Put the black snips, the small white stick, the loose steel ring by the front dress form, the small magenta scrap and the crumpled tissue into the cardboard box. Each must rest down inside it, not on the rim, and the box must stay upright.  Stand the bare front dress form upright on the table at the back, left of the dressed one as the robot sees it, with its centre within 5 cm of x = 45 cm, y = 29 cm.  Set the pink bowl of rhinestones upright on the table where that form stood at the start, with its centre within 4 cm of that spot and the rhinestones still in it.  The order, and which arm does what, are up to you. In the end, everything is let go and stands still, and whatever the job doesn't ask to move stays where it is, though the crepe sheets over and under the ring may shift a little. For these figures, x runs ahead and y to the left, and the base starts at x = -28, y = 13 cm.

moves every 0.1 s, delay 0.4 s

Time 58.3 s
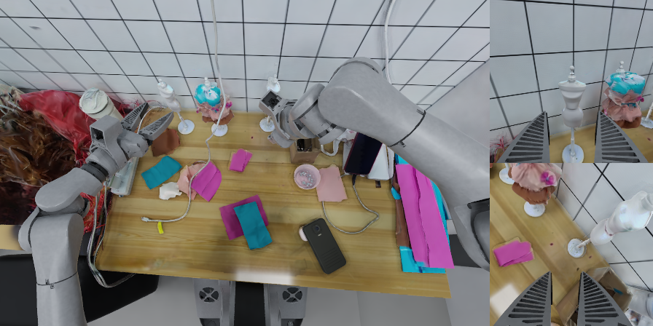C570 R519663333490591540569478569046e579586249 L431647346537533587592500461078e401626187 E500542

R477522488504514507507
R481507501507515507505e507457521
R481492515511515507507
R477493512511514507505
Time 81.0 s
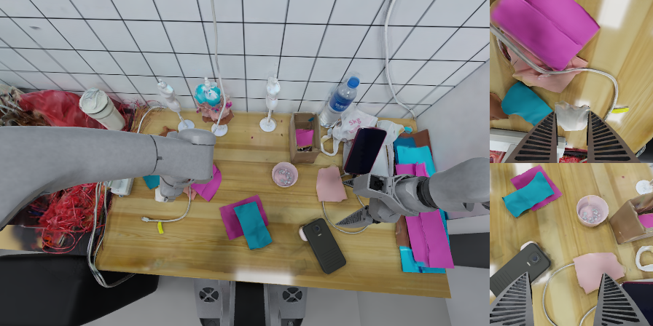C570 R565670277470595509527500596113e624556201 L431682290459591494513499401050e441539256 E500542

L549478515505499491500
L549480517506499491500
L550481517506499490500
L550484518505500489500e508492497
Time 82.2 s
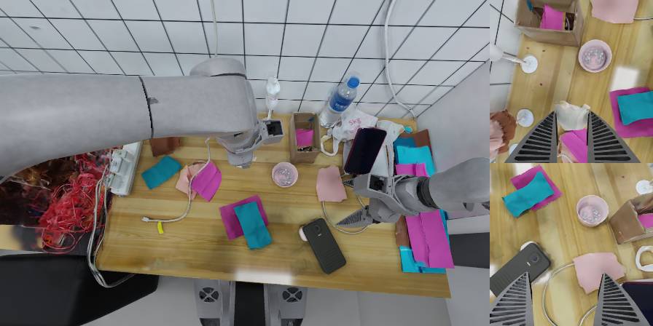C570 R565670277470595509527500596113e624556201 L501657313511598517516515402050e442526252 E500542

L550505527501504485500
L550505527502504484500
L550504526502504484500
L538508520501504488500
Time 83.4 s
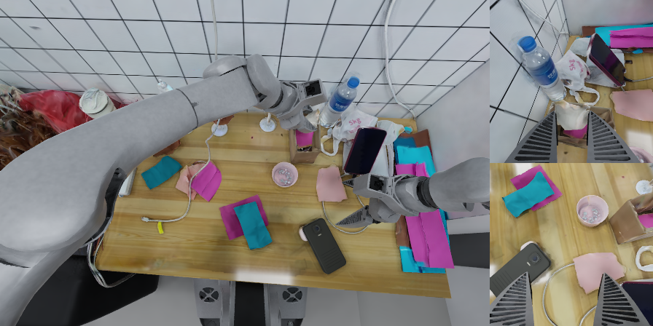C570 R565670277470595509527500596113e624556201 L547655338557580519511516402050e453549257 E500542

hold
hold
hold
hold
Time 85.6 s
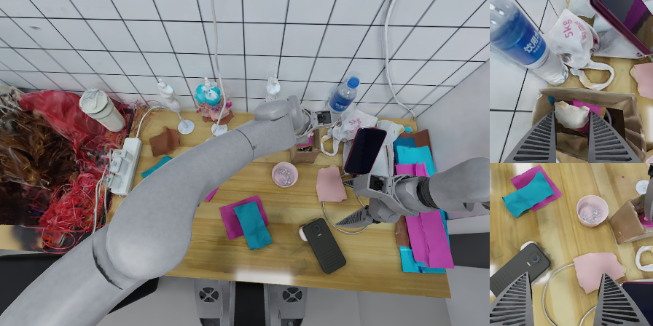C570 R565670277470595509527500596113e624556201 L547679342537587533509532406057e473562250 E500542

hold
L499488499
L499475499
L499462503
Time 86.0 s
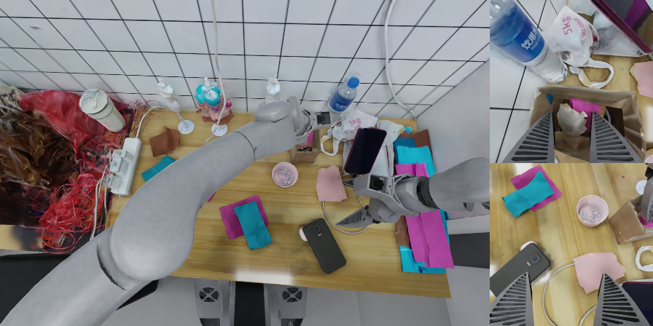C570 R565670277470595509527500596113e624556201 L546679342536587532510531405060e473562250 E500542

L499459504
L494464495498500499513
L489470486496500499513e467478510
L479474471494499499524e450478512
L470479457493499499519
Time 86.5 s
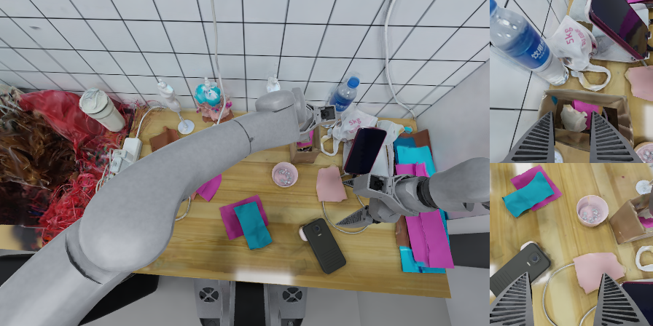C570 R565670277470595509527500596113e624556201 L546670340536588532509531405060e467556253 E500542

L468482454493499499529
L470483456493499500521
L477486465495500500517
L483488475497500500509
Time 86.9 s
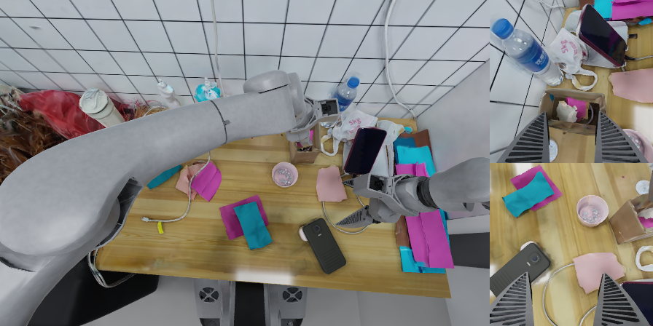C570 R565670277470595509527500596113e624556201 L542659330538589525509524403083e453547256 E500542

L491493488499499500505e483501499
L497497498e493504500
L498502500
hold
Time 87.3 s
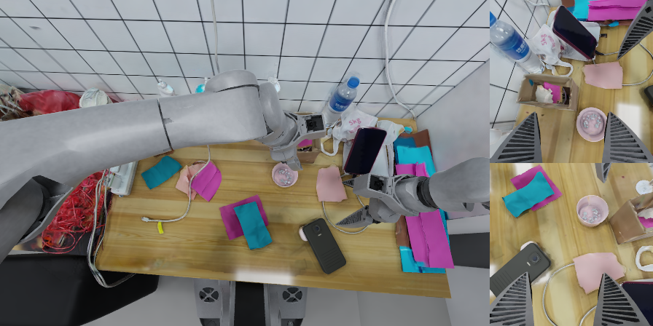C570 R565670277470595509527500596113e624556201 L532654312538591518509515402110e436541257 E500542

hold
hold
hold
hold
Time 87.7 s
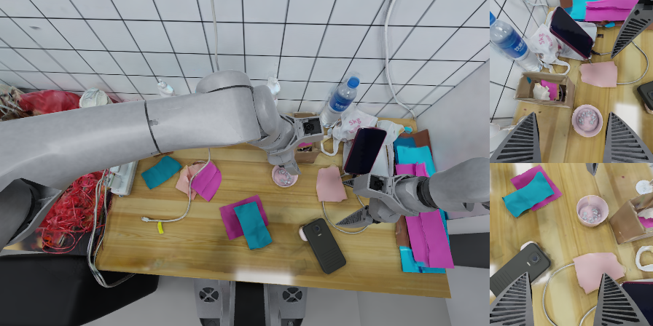C570 R565670277470595509527500596113e624556201 L531652310538591518510515402112e433541257 E500542

hold
hold
hold
hold
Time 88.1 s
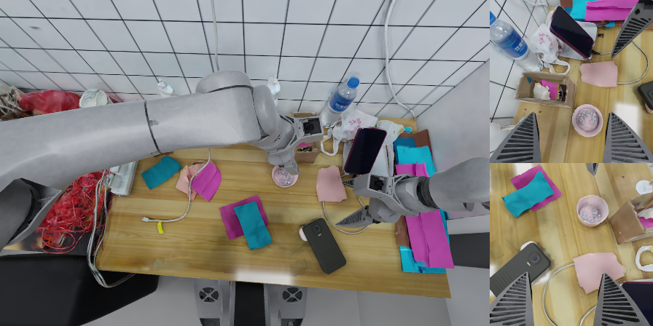C570 R565670277470595509527500596113e624556201 L530652310538591518510515402112e433541257 E500542

hold
hold
hold
hold
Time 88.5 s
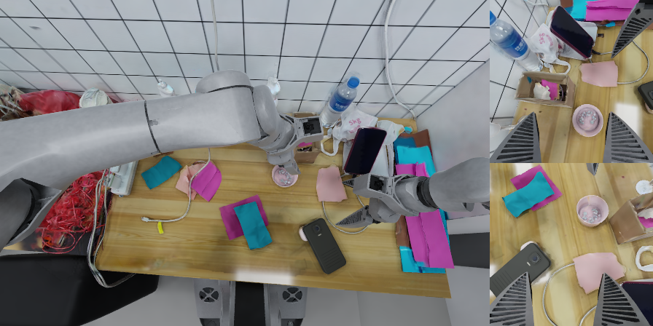C570 R565670277470595509527500596113e624556201 L530652311538591518510515402112e433541257 E500542

done
